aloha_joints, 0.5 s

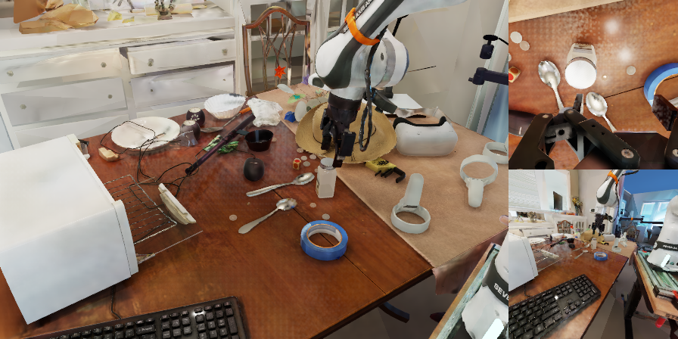R joints -7 6 -11 -141 15 148 -84, 472 -134 146, 7 11 -99, -81 58 0, 81. Camera 4 642 694, 57 -61 -55, -73 -68 0
[-0.119, 0.097, -0.187, -2.453, 0.257, 2.579, -1.474, 0.92]

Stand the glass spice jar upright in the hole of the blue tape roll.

[-0.096, 0.203, -0.228, -2.332, 0.115, 2.537, -1.322, 0.90]
